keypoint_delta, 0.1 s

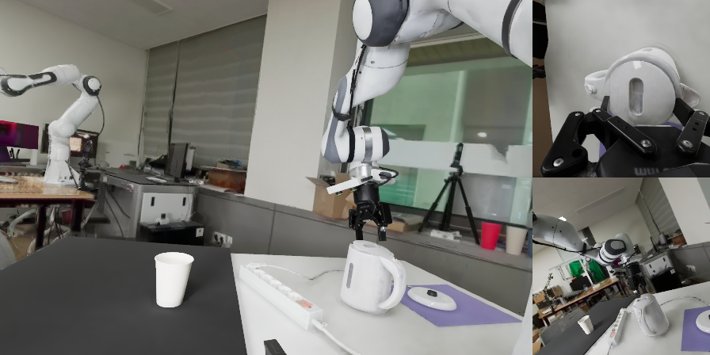R 327 180 857, 13 95 -30, -37 32 87, 88. Camera 357, 0 4 100, 99 -13 0

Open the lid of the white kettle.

R502479487501503504497499503
